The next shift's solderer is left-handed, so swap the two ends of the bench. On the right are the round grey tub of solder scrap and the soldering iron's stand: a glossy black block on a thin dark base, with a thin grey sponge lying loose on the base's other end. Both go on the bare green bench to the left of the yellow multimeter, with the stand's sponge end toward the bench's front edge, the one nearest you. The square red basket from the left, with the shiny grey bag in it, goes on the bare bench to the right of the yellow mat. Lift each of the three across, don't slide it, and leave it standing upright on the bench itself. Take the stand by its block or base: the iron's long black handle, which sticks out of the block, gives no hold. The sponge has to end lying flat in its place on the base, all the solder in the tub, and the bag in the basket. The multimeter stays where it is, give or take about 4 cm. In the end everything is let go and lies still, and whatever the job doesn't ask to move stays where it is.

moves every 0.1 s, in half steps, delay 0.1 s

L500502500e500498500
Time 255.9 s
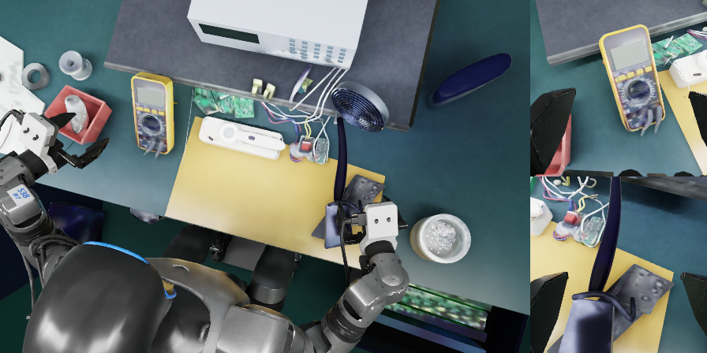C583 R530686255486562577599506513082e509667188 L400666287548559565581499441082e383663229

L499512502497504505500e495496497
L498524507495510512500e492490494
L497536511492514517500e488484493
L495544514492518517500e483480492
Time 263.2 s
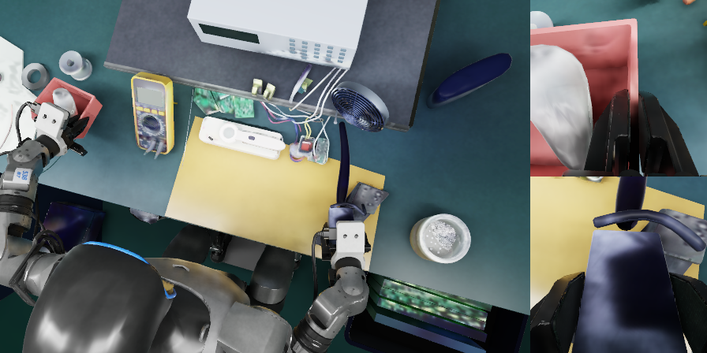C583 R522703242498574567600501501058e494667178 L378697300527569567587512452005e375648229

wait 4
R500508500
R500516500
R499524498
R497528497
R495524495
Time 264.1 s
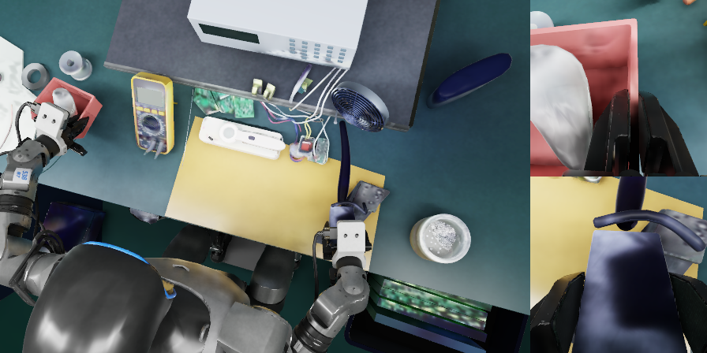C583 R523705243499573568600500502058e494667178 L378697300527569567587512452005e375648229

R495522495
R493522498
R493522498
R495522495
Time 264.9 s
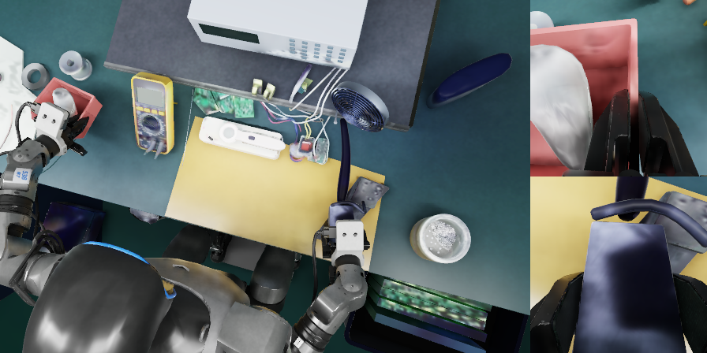C583 R523709243499573568600500502064e493668179 L378697300527569567587512452005e375648229

R495508495498500501511
R494510493
R494510493
R496510495
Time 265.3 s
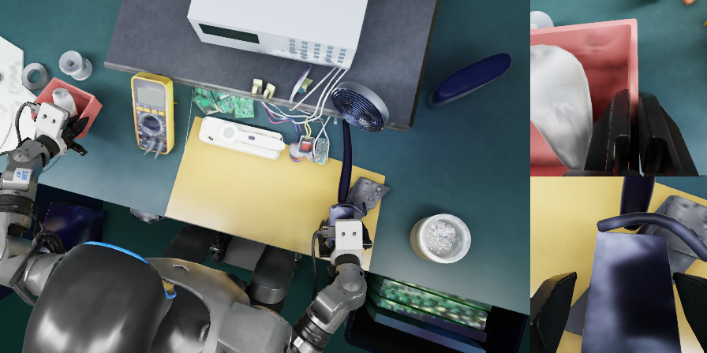C583 R522709243498573569600500503070e493668179 L378697300527569567587512452005e375648229

R497506497
R499504496
hold
hold
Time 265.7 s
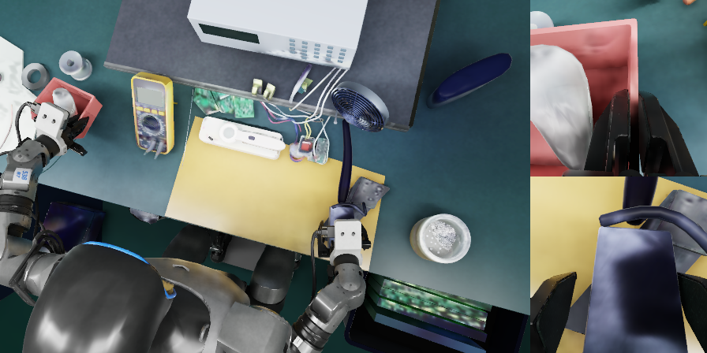C583 R522710243498573568600500502070e493668179 L378697300527569567587512452005e375648229

hold
R501504504498502501500
R503508510496504501500
R507516517492508500500
R509520525490508501500
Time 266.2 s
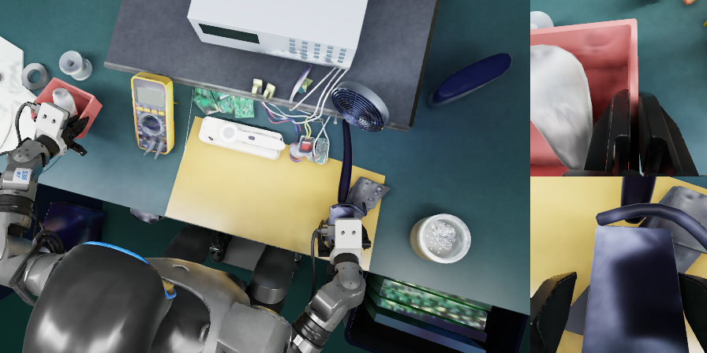C583 R523711245500575566600501499070e493669182 L378697300527569567587512452005e375648229

R508520521488508501500
R506518515490506501500
R506512507494502500460
R505506503498500499460
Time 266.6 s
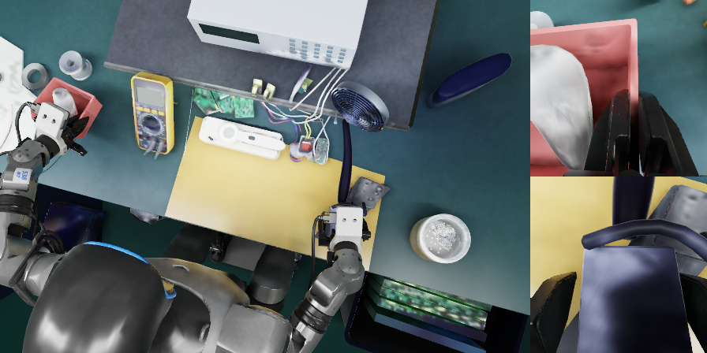C583 R524714247502578563600501495057e495671185 L378697300527569567587512452005e375648229

R502500501498500499460
R501500502499500498460
R500500500500500500460
hold
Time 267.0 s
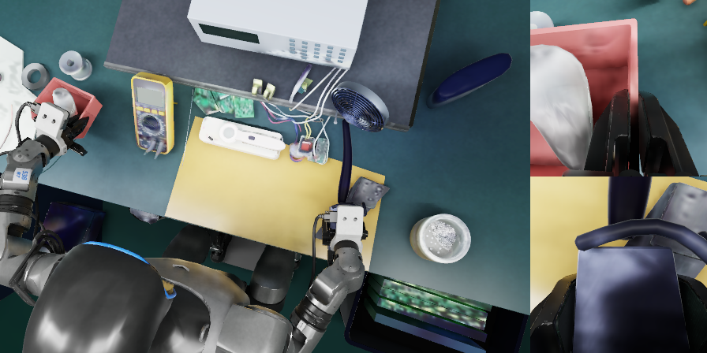C583 R524714247502578562600501496056e495671185 L378697300527569567587512452005e375648229

R501492502
R501482502
R500464500
R501448504
R504446507503498495490
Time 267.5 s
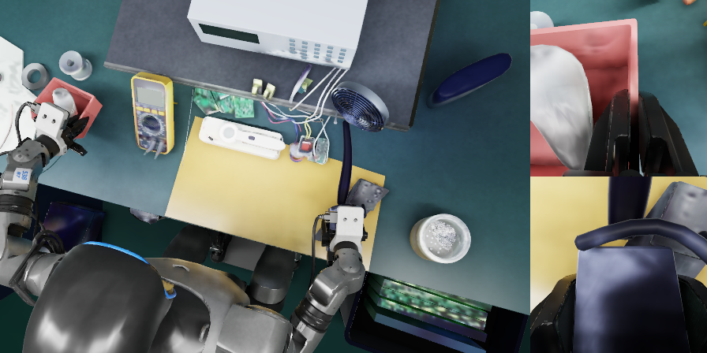C583 R523711246501579561600503495056e496671185 L378697300527569567587512452005e375648229

R506456507
R505472509
R507480509505498496490
R508486508505498496490
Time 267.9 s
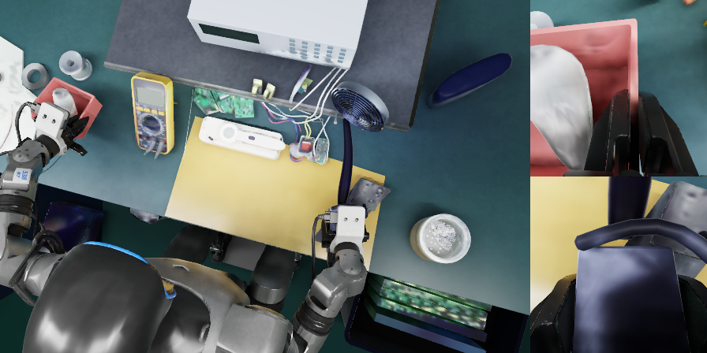C583 R523707246501580560600503495056e497670185 L378697300527569567587512452005e375648229

R508486508505498496490
R507486509505498496490
R507488509505498495490
R504490507505498495490
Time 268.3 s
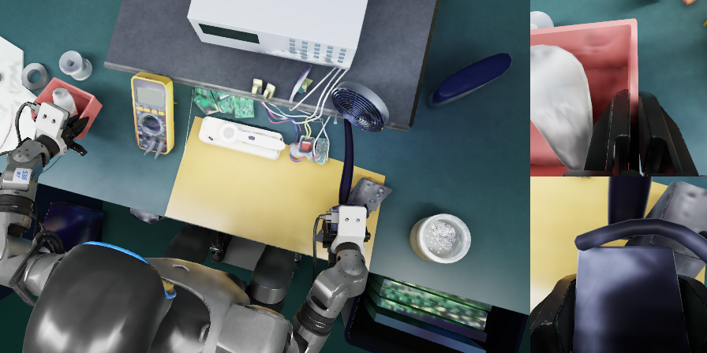C583 R523706247501580561600502495056e498670185 L378697300527569567587512452005e375648229

R504492505
R501496504
hold
hold
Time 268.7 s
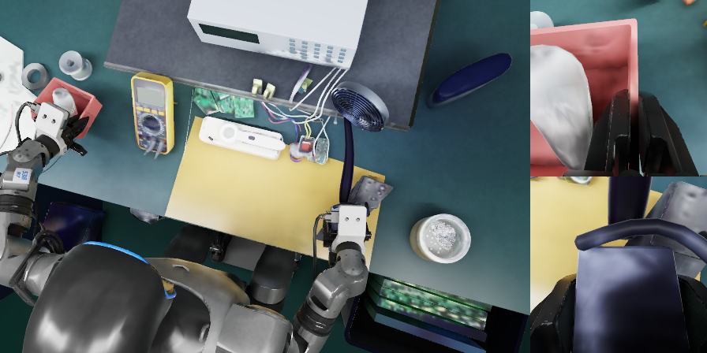C583 R524705247502578562600501496056e498670184 L378697300527569567587512452005e375648229

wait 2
R493498496501494502490
R487498489501488502490
R474494480500476500490
R463492473500468500490
R454490475501458502490
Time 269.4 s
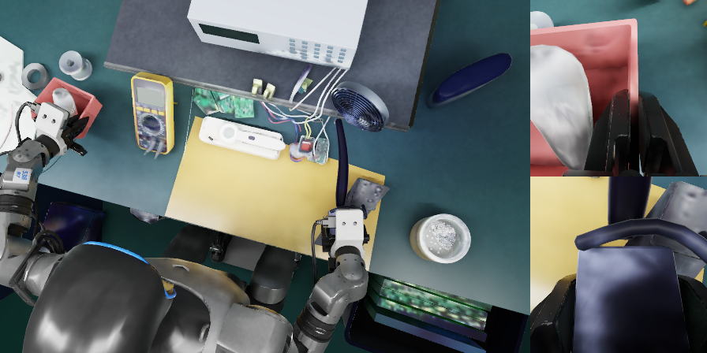C583 R521705244496579561600499507056e498668181 L378697300527569567587512452005e375648229

R447492479501454504490
R448492485501452502490 L506498486
R449494487501454502490 L513496472500504500496
R456498491501458504490 L526492451502510499496
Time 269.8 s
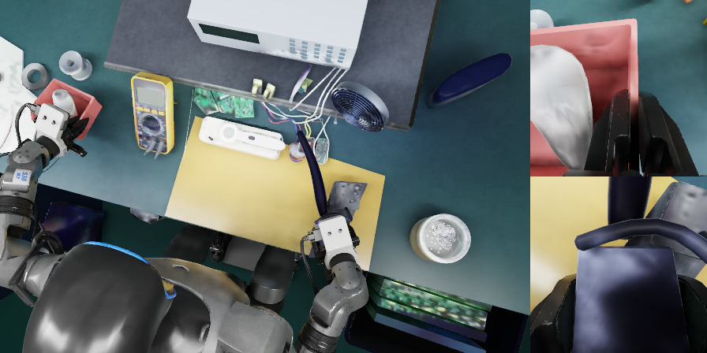C583 R513703241480579558594499534056e500664176 L378698297527570566587512452005e374647226

R461500494501462504490 L536484442504512499496
R469504492499470504490 L537482444504512499496
R471504491497472505490 L541480445505512496496
R471504493497472505490 L540480441505514496496
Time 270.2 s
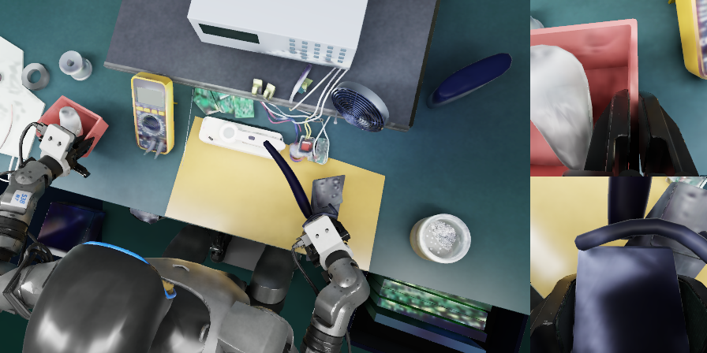C583 R507702241467578554584498554056e503662175 L384696286532570564583512446005e373642218

R473506493497472503490 L540482433506516498496
R480504495497482503490 L528484457504510501496
R482504495499482502490 L532484458504512501496
R479504493499478502490 L535488445502514499496
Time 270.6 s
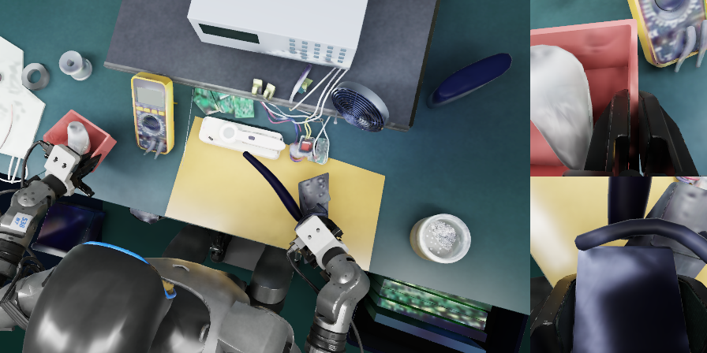C583 R503702240460578548576499565056e505661176 L390693278537568563579513440005e373638209

R478504494499472502490 L542492426500518500496
R484504494497482503490 L532490452502514499496
R484506496497482503490 L540488456502516499496
R482506495497478503490 L546490448500518500496
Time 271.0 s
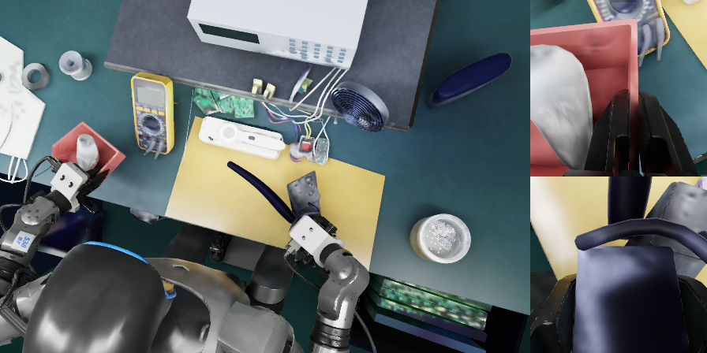C583 R500702240453578542566499575056e508660177 L396691269543567560573513433005e375635203

R480506495496474501490 L556490433498524501496
R486506494497482503490 L541492453498518501496
R484506496497480503490 L547490460498520501496
R483506498497476503490 L557490457498524501496
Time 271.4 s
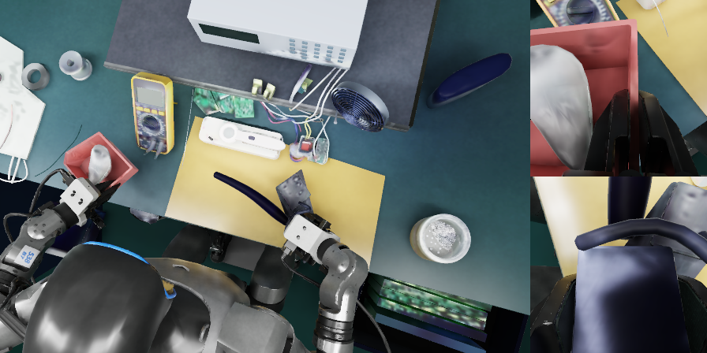C583 R497703240448578534554500584056e511660180 L404689261550567554564514424005e376632200

R483506498496474501490e528490519 L560490453498526501496
R481508499496468501490e532488526 L564494455498532501496
R477510500497462503490 L569498456498536499496
R473508507498458507490 L569508458496540499496
